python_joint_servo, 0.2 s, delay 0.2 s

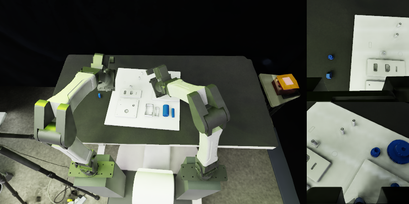R joints 28 107 67 -11 0 0, 394 -42 39, 56 29 -77, 47 -88 0, 13. L joints -9 90 68 -35 -6 -8, 362 201 112, 55 1 -84, 1 -100 0, 31. Camera -172 -42 878, 52 3 -85, 3 -100 -1
right.servo_j([0.483, 1.872, 1.176, -0.187, 0.003, 0.001])
right.gripper.move(0.013)
left.servo_j([-0.164, 1.572, 1.185, -0.611, -0.098, -0.143])
left.gripper.move(0.031)

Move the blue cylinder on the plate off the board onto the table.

right.servo_j([0.482, 1.841, 1.257, -0.299, 0.006, 0.004])
right.gripper.move(0.000)
left.gripper.move(0.030)
